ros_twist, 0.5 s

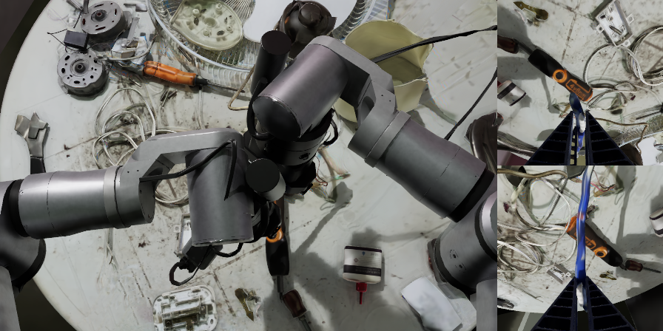R 401 5 154, -10 8 -99, -62 -78 0, 14. L 367 30 156, 12 -10 -99, 61 79 0, 18. Camera 174 23 979, 30 2 -95, 6 -100 0

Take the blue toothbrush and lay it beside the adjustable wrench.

right_twist: {linear: {x: 0.001, y: 0.000, z: 0.000}, angular: {x: 0.00, y: 0.00, z: 0.00}}
right_gripper: {position: 0.035}
left_twist: {linear: {x: 0.000, y: 0.000, z: -0.001}, angular: {x: 0.00, y: 0.00, z: 0.00}}
left_gripper: {position: 0.000}
